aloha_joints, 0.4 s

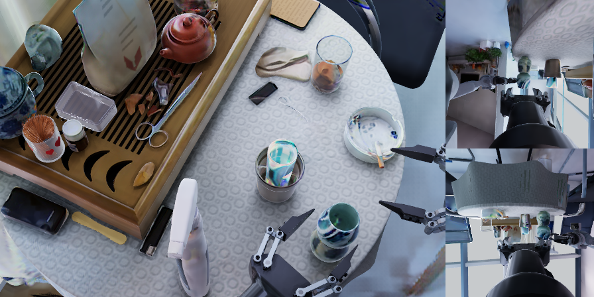R joints -97 57 34 105 -152 -20 45, 326 -142 101, 61 79 -8, -79 62 2, 85. L joints 81 -41 3 -117 157 14 -20, 273 -28 121, 44 -89 -11, 90 44 -3, 71. Camera 73 198 841, 44 -16 -88, -34 -94 1
[1.412, -0.719, 0.053, -2.038, 2.736, 0.245, -0.351, 0.70, -1.685, 0.993, 0.601, 1.833, -2.660, -0.343, 0.787, 0.84]

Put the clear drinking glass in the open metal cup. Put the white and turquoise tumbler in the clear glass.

[1.313, -0.664, 0.092, -2.287, 2.661, -0.195, -0.201, 0.70, -1.579, 0.969, 0.555, 1.828, -2.664, -0.217, 0.611, 0.85]
